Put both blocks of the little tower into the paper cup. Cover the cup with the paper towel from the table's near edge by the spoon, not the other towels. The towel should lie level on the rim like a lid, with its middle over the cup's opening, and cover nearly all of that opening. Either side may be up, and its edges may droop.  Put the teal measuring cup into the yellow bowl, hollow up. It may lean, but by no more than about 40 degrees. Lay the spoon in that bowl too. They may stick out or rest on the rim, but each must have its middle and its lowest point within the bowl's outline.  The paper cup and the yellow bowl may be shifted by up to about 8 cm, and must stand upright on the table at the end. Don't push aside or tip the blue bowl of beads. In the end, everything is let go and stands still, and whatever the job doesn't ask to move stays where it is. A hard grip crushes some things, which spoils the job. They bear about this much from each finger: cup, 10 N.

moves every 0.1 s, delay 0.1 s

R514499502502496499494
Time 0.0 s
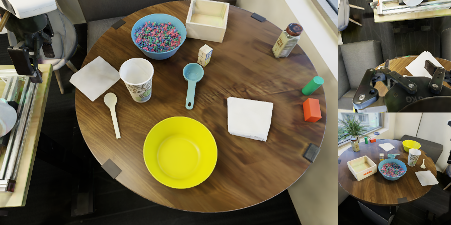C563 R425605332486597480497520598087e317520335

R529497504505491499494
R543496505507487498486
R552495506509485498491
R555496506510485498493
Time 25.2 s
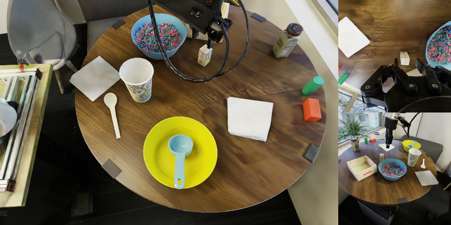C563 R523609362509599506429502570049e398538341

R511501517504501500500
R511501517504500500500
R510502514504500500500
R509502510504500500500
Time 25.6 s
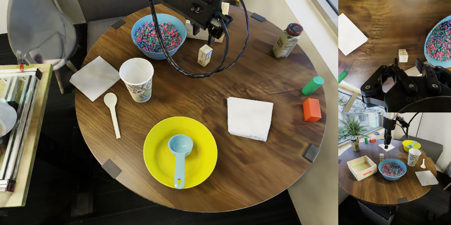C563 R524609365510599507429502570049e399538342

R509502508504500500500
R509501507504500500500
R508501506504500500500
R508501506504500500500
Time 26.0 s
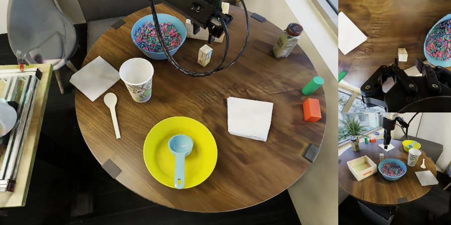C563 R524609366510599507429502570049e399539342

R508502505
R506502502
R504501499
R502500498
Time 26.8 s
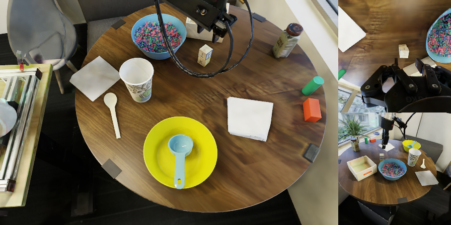C563 R527610368511599511429500571049e401541342

R496500500
R496500500
R496500500
R497499500
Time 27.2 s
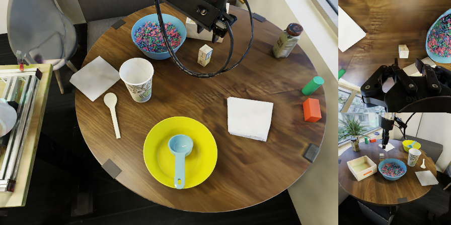C563 R527610367510599511429500570049e401541342

R497499500
R498499500
R498499500
R500510501500501500500
R501522503
R502532504500502500500
R504537505
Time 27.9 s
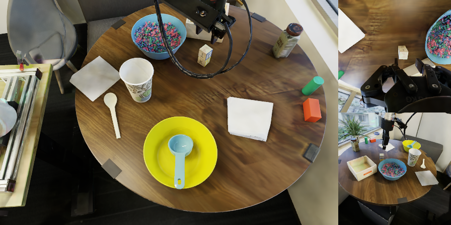C563 R526612368509599511429499570049e401541343

R507536505
R507529504
R507523503500503498500
R506519503500502498500
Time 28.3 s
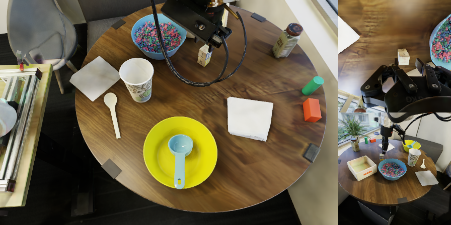C563 R526621368508599510429498570049e403543343

R506516503500502498500
R506516503500502498500
R506514503500502498500
R506514503500502498500
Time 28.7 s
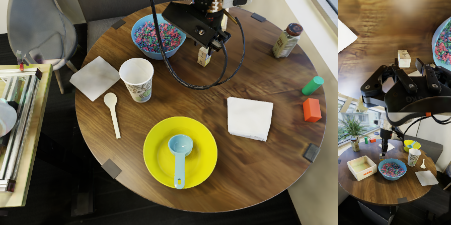C563 R526624369507599510429498570049e404544343

R506515503500502498500
R506514503500503497500
R506512503500503497500
R505509502500502498500
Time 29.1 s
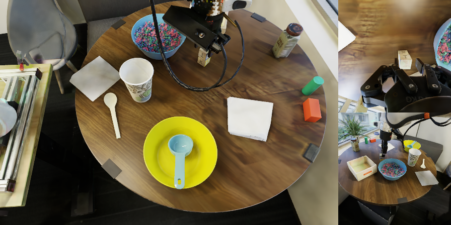C563 R527626369508599510429498570049e404544343

R505507502500502498460
R505506502500503498460
R505506502500502498460
R504506502500502498465
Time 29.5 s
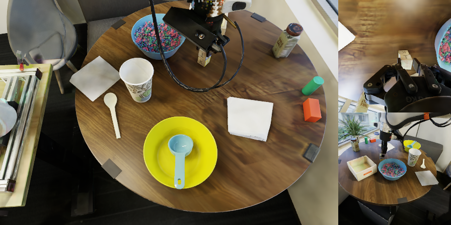C563 R527627369508599510429498571032e404545343

R502506501500502499471
R501506500500501499471
R500506500500501500471
R499506500
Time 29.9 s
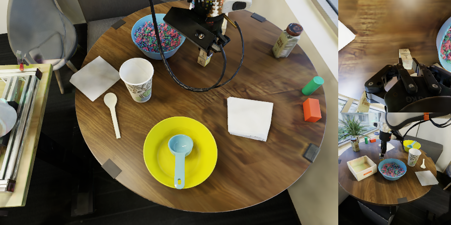C563 R528627370510599511430499572029e404545344

R499506500
R499505500
R499505500
R499505500
R499505500
R499505500
R499505500
R497491498
R496477497
R487461491
R478445486499500501490
R460436475498500503490
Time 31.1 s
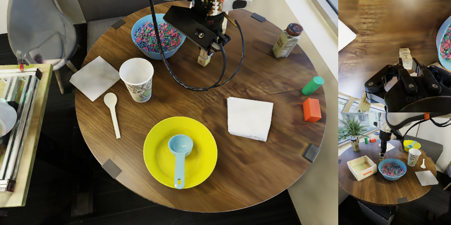C563 R528625369511599511431500572029e403543343

R444434466497500504490
R450451471497499504490
R449461471496499504490
R451470473496498504490
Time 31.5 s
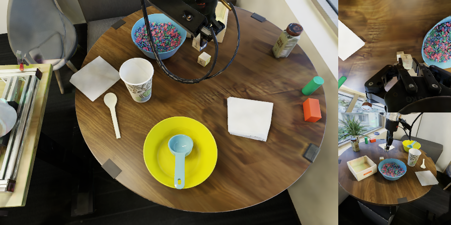C563 R518609363509599510432499573029e393534341

R450472471495497504490
R457475474496497503490
R456475472495497503490
R453476469495497504490
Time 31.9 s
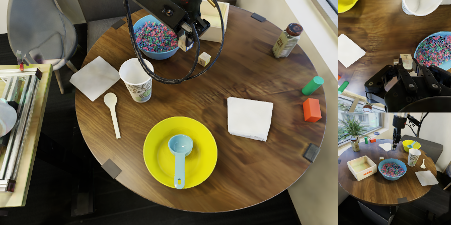C563 R509605358507599508433499574029e386528339

R449477466495497504490
R457479471496496503490
R456483470496496503490
R456487471496496503490
